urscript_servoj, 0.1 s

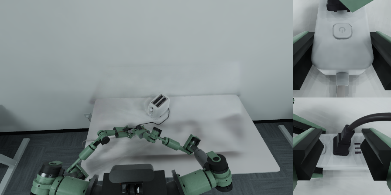R joints 140 -88 -132 -94 13 82 44, 505 3 67, 65 34 -68, 43 -90 -4, 40. L joints 63 93 -62 -92 -32 60 17, 495 44 21, 33 -69 -64, -90 -43 -1, 49. Camera -129 -35 1272, 64 -4 -77, -5 -100 2
servoj([2.4519, -1.5434, -2.3072, -1.6464, 0.2261, 1.4259, 0.7631]) # right
rq_move(120) # right
servoj([1.1054, 1.6244, -1.0734, -1.6004, -0.5608, 1.0506, 0.2924]) # left
rq_move(91) # left

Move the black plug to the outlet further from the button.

servoj([2.4529, -1.5444, -2.3081, -1.6399, 0.2259, 1.4207, 0.7621]) # right
rq_move(134) # right
rq_move(129) # left
